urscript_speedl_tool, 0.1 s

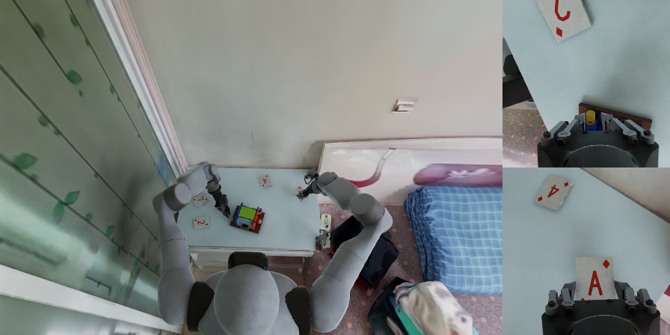R 261 1339 734, -26 91 32, 78 1 62, 59. L -147 1347 608, 34 85 -40, 23 34 91, 24. Camera 1396, -1 83 56, 100 2 0

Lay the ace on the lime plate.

speedl(in_tool([0.076, -0.072, -0.094, 0.06, -0.01, -0.24]), a=5) # right
rq_move(124) # right
speedl(in_tool([0.076, 0.036, -0.050, -0.24, 0.18, -0.36]), a=5) # left
rq_move(73) # left
